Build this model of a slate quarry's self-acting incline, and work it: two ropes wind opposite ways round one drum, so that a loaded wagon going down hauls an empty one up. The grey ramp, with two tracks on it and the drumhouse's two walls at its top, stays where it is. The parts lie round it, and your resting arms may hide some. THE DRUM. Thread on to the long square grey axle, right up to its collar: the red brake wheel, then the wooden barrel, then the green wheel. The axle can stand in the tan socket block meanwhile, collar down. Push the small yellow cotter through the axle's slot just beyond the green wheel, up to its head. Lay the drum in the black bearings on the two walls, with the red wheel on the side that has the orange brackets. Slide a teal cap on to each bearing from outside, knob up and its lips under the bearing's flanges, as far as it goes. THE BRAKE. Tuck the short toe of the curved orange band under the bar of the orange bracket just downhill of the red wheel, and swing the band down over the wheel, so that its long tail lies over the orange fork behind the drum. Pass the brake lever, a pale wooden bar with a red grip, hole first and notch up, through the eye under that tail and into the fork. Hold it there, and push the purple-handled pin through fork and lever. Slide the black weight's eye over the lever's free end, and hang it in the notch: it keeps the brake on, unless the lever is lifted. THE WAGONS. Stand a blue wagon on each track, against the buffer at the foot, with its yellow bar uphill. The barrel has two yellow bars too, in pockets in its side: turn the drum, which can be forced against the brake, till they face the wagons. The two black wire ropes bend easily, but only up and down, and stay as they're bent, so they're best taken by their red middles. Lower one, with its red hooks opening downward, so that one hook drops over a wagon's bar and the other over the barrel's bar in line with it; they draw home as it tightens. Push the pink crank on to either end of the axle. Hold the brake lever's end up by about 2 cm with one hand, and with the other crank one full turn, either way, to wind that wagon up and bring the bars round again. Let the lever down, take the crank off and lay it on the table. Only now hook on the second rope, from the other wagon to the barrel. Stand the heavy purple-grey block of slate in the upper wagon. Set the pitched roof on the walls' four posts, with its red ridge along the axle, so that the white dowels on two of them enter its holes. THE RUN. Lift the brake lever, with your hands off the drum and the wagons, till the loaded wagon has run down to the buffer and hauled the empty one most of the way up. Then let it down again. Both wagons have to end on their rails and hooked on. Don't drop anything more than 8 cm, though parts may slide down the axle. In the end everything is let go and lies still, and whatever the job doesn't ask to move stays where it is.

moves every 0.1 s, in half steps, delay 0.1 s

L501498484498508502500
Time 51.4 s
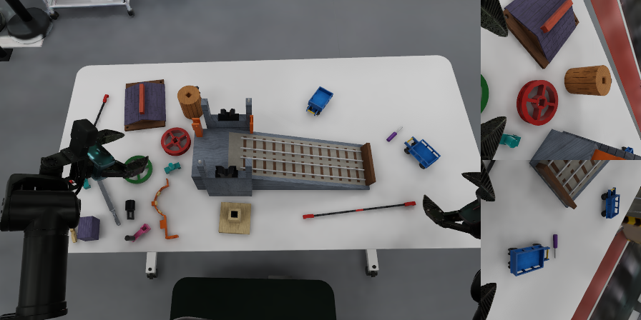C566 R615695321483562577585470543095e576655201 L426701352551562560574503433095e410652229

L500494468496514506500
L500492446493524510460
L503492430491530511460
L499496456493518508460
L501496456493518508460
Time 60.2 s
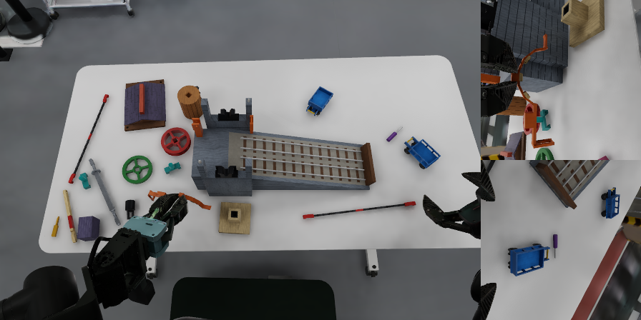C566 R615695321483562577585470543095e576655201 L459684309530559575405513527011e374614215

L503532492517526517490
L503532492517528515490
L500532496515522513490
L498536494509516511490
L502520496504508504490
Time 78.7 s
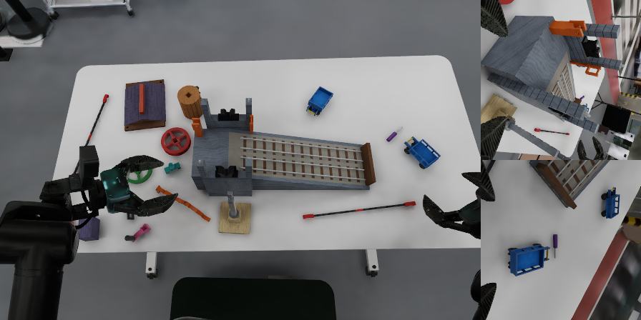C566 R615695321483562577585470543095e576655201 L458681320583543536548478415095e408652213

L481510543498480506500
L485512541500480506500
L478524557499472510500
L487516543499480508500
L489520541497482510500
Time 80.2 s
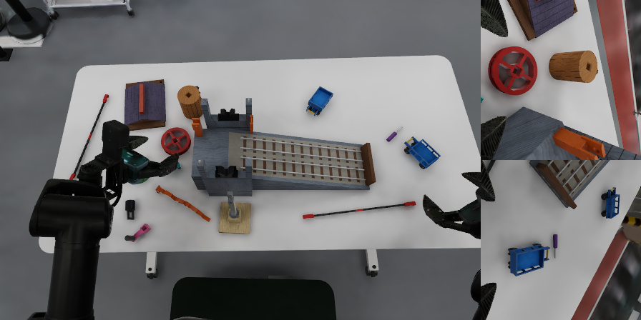C566 R615695321483562577585470543095e576655201 L445697350542561567587495451095e419656224

L503510512500496504500
L504506506e489496507
L501506508500498504500e487496507
L501508508500496506500
L505510510500496504500
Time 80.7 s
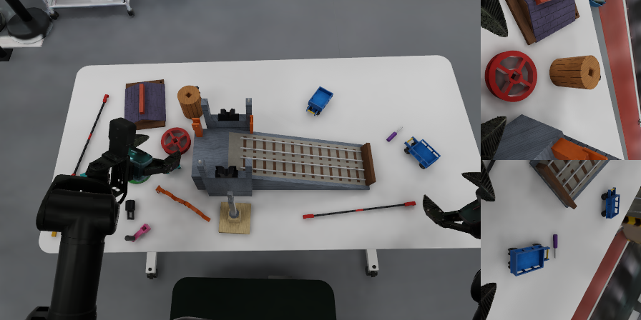C566 R615695321483562577585470543095e576655201 L444700353536563569589498455095e419656227

L505508508
L504504504
hold
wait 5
L505514510
L509528519
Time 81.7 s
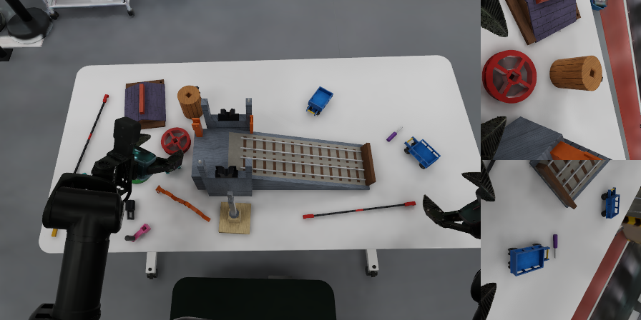C566 R615695321483562577585470543095e576655201 L445702355534564569590500456095e421656228

L513534521498498502500
L511532521
L513524519e495494518
L507522515e487494515
L503518512
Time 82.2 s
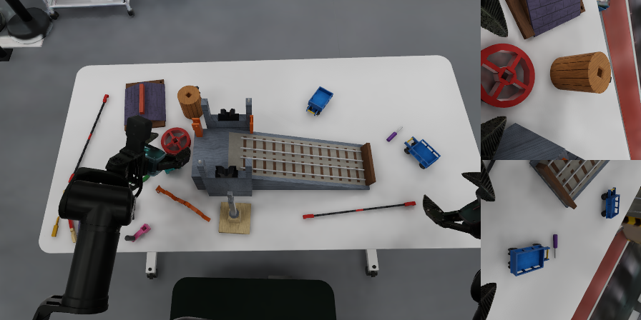C566 R615695321483562577585470543095e576655201 L448709360533564569590500457095e423656232

L505516510
L504508506500500498460
L504502502500500498460
L500500500500500500460
L500500498500500500460
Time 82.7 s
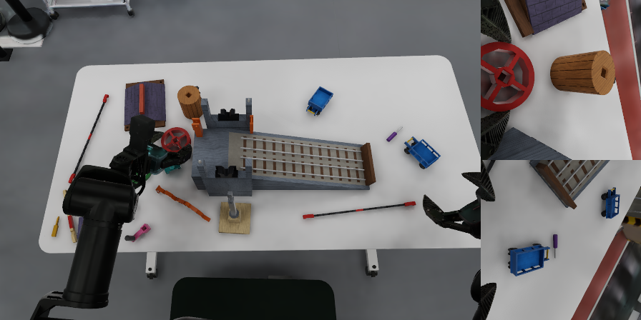C566 R615695321483562577585470543095e576655201 L448712361533564569590500457083e422655234

L500500498500500500460
L500500500500500500460
L500486500
L500472500
L500456502e480492503
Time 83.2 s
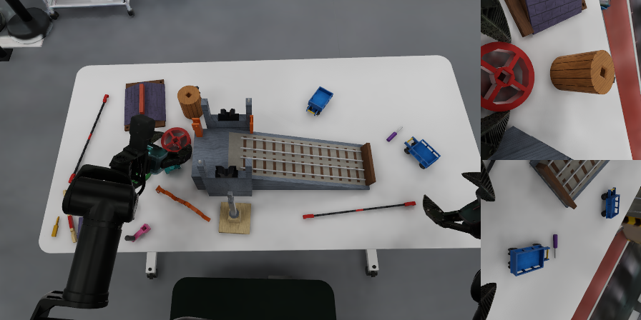C566 R615695321483562577585470543095e576655201 L449710361533565569590500457083e422655234

L498448502e476492504
L498454504
L502466502
L500482502
L498490502
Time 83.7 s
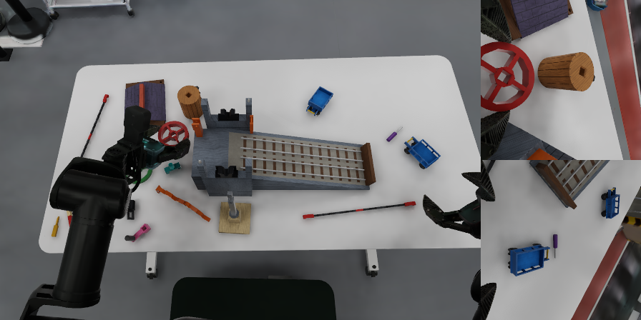C566 R615695321483562577585470543095e576655201 L449701361533565569590500457083e419654235

L496496502
L496498502
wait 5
L502476500500504496490
L504454500501506492490
L502418502503510490490
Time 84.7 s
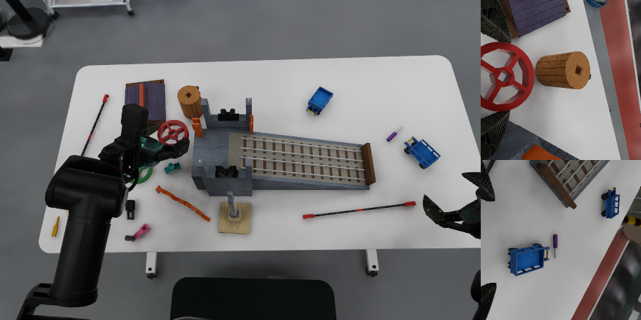C566 R615695321483562577585470543095e576655201 L449698361536564568589498455083e418653236

L508400497501512488490
L511388493505512488490
L519386487507514486490
L530396474507516488490
L540400467509516493490
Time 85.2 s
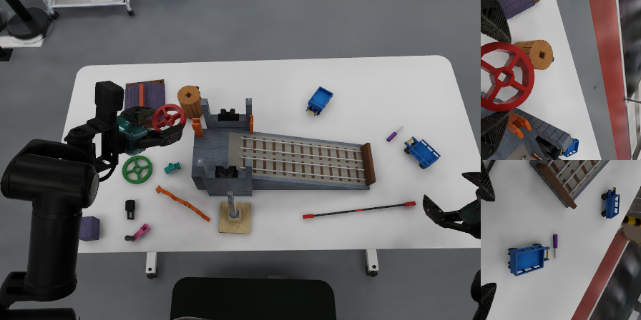C566 R615695321483562577585470543095e576655201 L453673358551558564582488444083e412650239

L554416450506518496490
L560428442506520498490
L556448444506518500490
L548464447504514502490
L546472447502514504490
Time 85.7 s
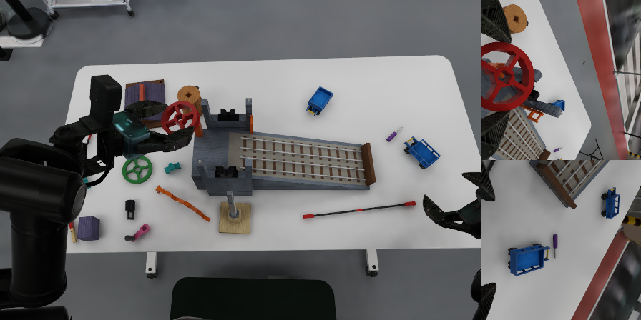C566 R615695321483562577585470543095e576655201 L467655345562553558572490432083e409648240

L530484466502510502490
L528486466502510502490
L538484451500512504490
L546480441502516504490
L531486464502510502490
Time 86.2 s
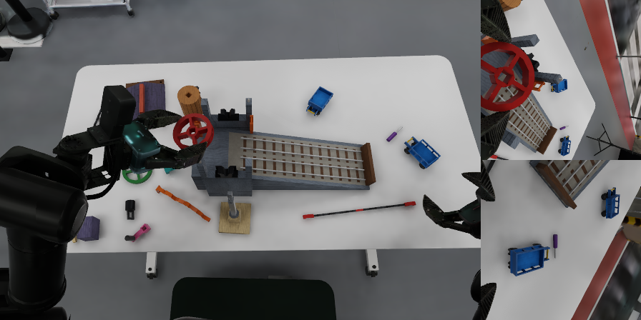C566 R615695321483562577585470543095e576655201 L476650334566554552565492424083e409648239

L527494462500508504490
L536492446500512504490e490494501
L545486437502516504490e490494501
L523492464502508504490
L525498462502508504490
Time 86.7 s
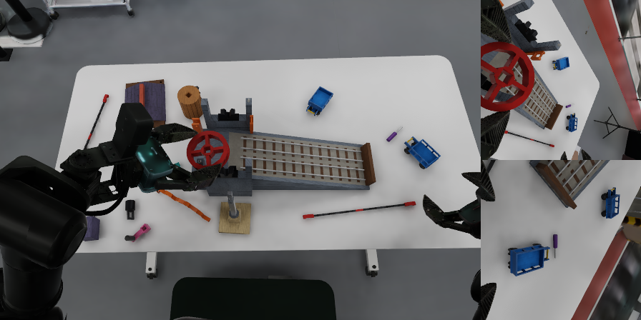C566 R615695321483562577585470543095e576655201 L484647322569556545558494418083e407647240

L534502446500512506490
L534504440499514508490
L514498467502508506490
L512504475502506506490
L514512473500506506490
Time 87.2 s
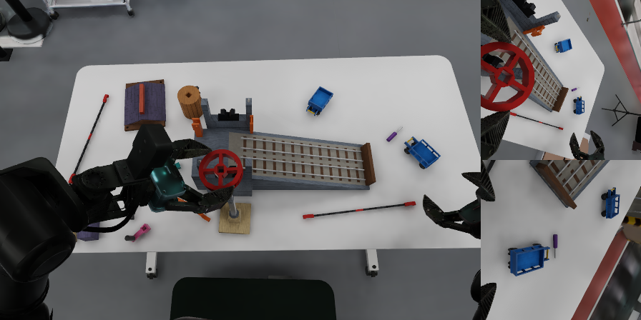C566 R615695321483562577585470543095e576655201 L490647311570559540551497414083e402644241

L514512471498506506490
L512510477500504504490
L507510482500504504490
L505508488
L505508490e482484505
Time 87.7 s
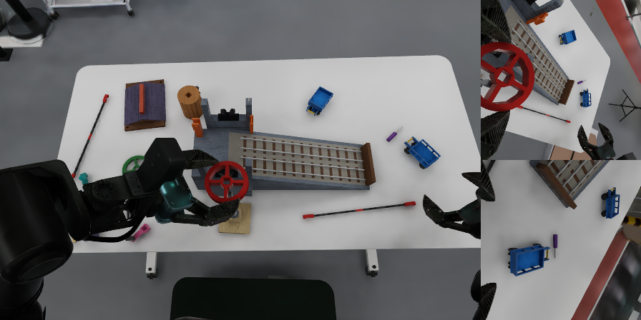C566 R615695321483562577585470543095e576655201 L493649306570562537547499412083e400642242

L507510490500502504490e477478506
L503518490498502506490
L505514490500502506490
L503512492
L507504492e480480503
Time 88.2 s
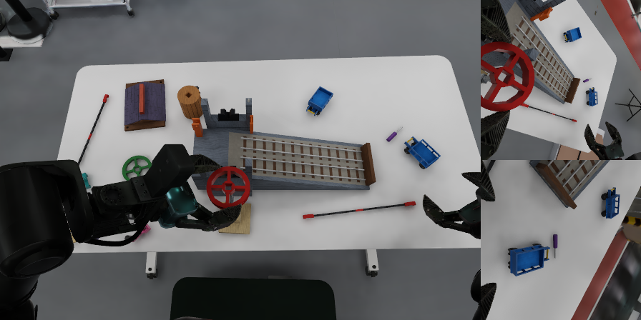C566 R615695321483562577585470543095e576655201 L494652304568564536547500412083e398639243

L502502496e478480502
L496506500
hold
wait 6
L498510500
L498518502498502498490
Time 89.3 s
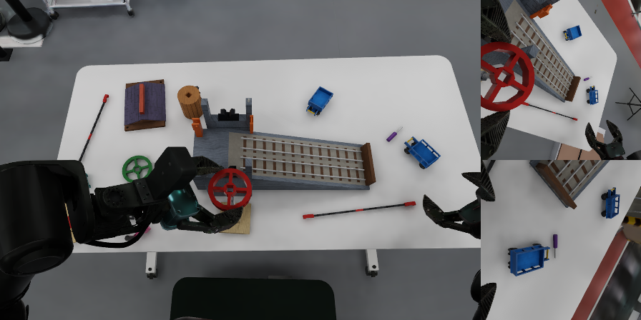C566 R615695321483562577585470543095e576655201 L494652304568564536546500411083e395636243

L496524496e457464483
L496526496e461464487
L494528494
L498522498
L498532496
